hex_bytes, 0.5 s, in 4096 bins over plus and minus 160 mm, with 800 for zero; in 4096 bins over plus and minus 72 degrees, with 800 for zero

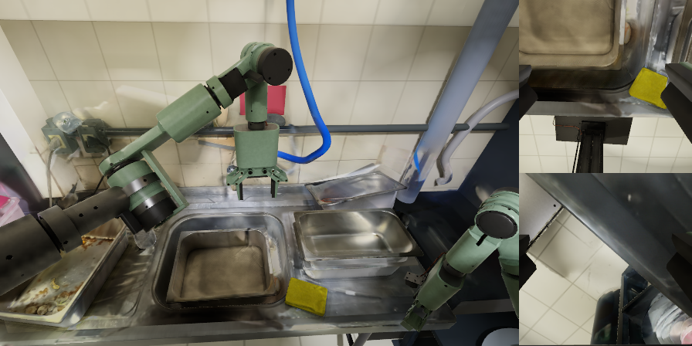R 390 636 287, -4 100 1, 70 2 71, 75. L 2 433 482, 2 100 -5, 99 -2 11, 74. Base. Camera 835, 1 60 80, 100 -2 0

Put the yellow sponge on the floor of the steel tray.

8008008008008008000007EA89197B7B37E772D000800800800
